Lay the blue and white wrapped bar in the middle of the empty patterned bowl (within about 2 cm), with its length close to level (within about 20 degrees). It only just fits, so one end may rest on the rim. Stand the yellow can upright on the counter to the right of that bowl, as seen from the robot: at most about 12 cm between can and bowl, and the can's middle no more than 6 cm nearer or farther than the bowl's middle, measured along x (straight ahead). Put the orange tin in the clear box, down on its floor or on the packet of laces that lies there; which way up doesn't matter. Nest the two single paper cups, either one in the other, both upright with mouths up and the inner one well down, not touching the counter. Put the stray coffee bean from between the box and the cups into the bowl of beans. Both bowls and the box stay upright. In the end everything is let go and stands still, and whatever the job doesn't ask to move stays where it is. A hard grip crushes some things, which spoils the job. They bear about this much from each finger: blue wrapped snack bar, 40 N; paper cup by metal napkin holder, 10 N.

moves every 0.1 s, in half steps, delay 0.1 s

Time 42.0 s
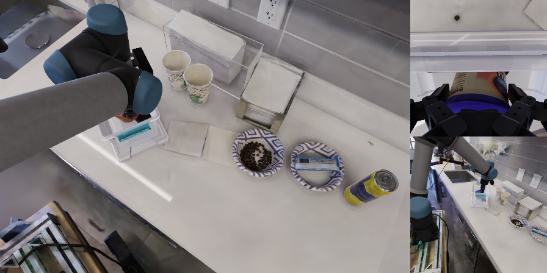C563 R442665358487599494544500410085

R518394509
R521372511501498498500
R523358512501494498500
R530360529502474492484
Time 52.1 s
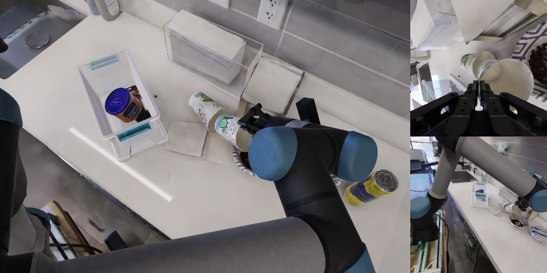C563 R526643330454566559541575448004

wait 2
R495506504502500501496
R492512511504500502496
R487518516504500505496
R484524521504500505496
R481526524506500505496
R480528526506500505496
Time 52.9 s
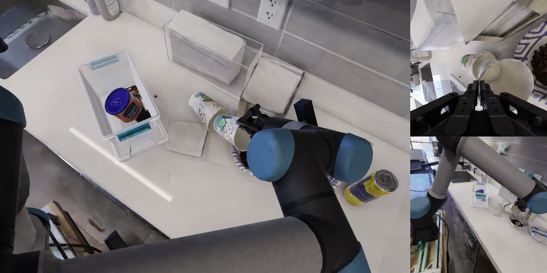C563 R525644332453565560539576449004

R480528526506500505496
R479526527506500505496
R479514527506500505496
R479504527505500503496
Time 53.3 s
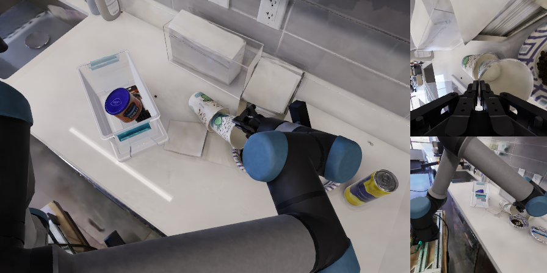C563 R523648334452562562538579451004

R477490526
R477482526
R476476528498500499496
R475470530
